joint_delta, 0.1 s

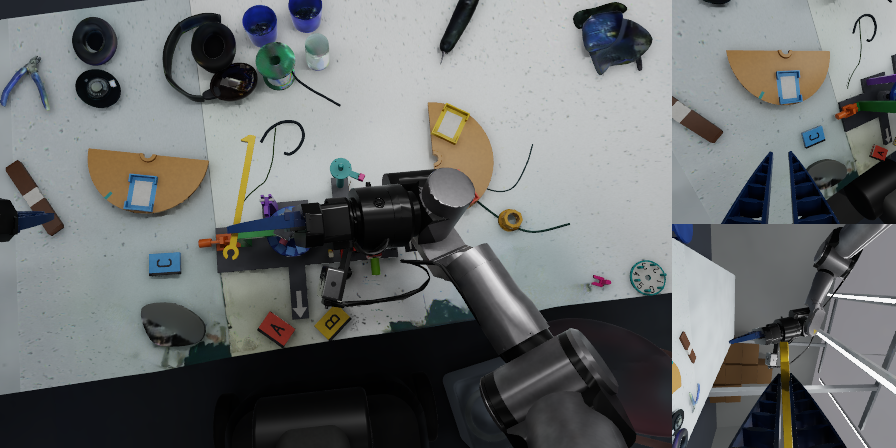R joints -30 -23 25 -64 -135 75 61, 350 58 263, -3 98 19, -17 -19 97, 7. L joints -46 81 -51 -77 -67 -61 -72, 414 364 177, 20 -36 -91, -28 -91 30, 15. Camera 241 -57 859, 17 -2 -99, -11 -99 0

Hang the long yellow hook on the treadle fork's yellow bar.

R507450513471530482403493 L500500500500500500500499
